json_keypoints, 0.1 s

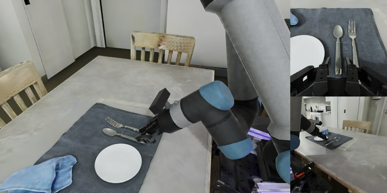R 442 24 47, 71 -5 -71, -7 -100 0, 30. Camera 298 462 507, 24 -79 -56, -96 -29 0
{"arm": {"points": [357.3, 30.1, 132.1, 443.7, 48.8, 47.3, 440.1, -0.7, 47.2]}}

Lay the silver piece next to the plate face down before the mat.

{"arm": {"points": [357.3, 29.4, 112.6, 443.6, 48.6, 27.7, 440.3, -0.7, 27.7]}}
